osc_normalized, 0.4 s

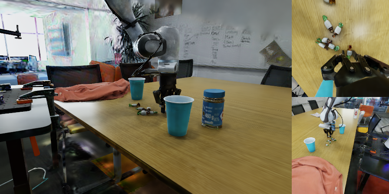R 655 -112 17, -2 0 -100, 100 1 -2, 36. Camera 158 -759 267, 50 83 -23, 86 -51 0

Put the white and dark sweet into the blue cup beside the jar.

[0.003, 0.000, 0.001, 0.008, 0.000, -0.001, 1.00]
